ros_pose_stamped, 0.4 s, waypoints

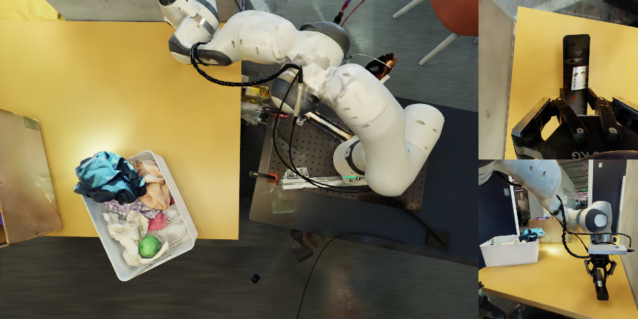R 658 -302 54, -15 -6 -99, -39 92 0, 45. Camera 392 170 1122, 2 -7 -100, -97 -23 0
pose: {position: {x: 0.6578, y: -0.3022, z: 0.0541}, orientation: {x: 0.199, y: -0.977, z: 0.015, w: 0.080}}
gripper: {position: 0.0447}

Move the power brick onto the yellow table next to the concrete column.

pose: {position: {x: 0.6680, y: -0.3096, z: 0.0352}, orientation: {x: 0.211, y: -0.973, z: 0.019, w: 0.088}}
gripper: {position: 0.0046}
